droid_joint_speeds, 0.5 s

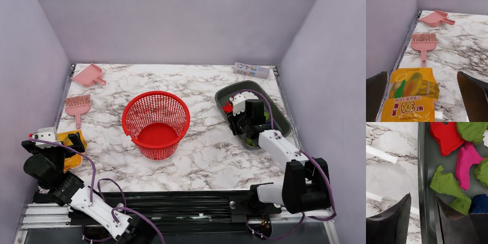R joints 6 73 37 -8 -6 -19, 327 -257 94, 69 19 -70, 40 -90 16, 34. L joints 57 18 15 -2 46 4, 212 413 207, 98 19 -8, 19 -98 -1, 104. Camera -174 22 958, 51 -5 -86, -3 -100 4

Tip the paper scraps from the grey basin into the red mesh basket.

[0.00, 0.00, 0.00, 0.00, 0.00, 0.00, 0.69, 0.29, -0.05, -0.10, 0.10, 0.24, -0.06, 0.00]
